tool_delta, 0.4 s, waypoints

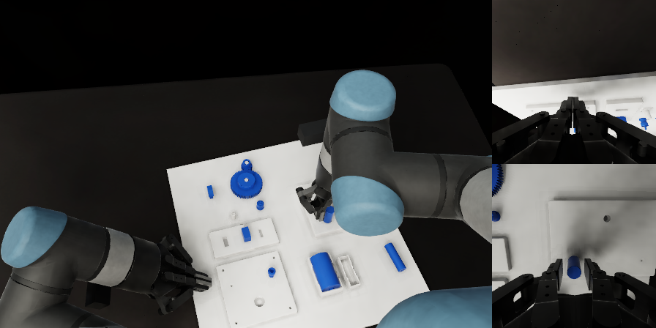R 144 700 385, 0 100 0, 96 0 26, 27. L -77 722 263, 67 74 6, -9 0 100, 1. Camera 755, 0 82 57, 100 0 0

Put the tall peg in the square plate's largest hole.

R499500500501500500473 L500500500500500500499
